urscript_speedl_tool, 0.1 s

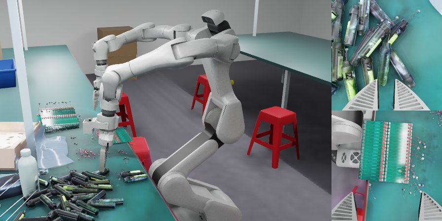R -333 700 1966, 6 99 -13, -90 0 -43, 119. L -266 762 1401, -15 99 1, 1 -1 100, 29. Base. Camera 830, 0 34 94, 100 0 0

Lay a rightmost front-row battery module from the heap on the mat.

speedl(in_tool([0.000, 0.000, 0.000, 0.00, 0.00, 0.00]), a=5) # right
rq_move(2) # right
speedl(in_tool([0.029, -0.005, 0.005, 0.00, 0.00, 0.09]), a=5) # left
rq_move(193) # left
set_base([0.000, 0.000, 0.00])
